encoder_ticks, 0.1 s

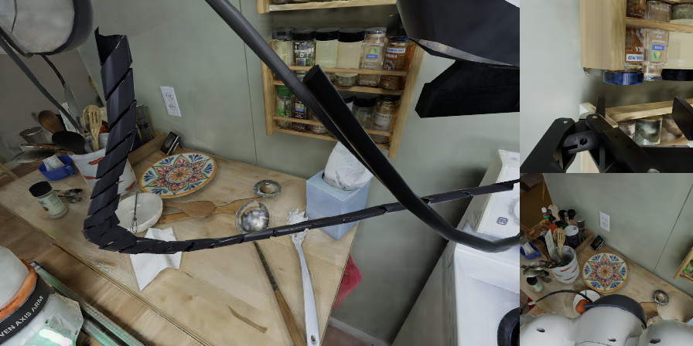R joints -46 32 -26 -75 93 85 -108, 547 -525 457, 89 41 -18, -42 91 -2, 65. Camera 32 -528 525, 68 43 -59, 48 -87 -8
1525,2416,1748,1190,3107,3020,823,65

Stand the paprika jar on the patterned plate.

1528,2434,1758,1206,3119,3036,831,65
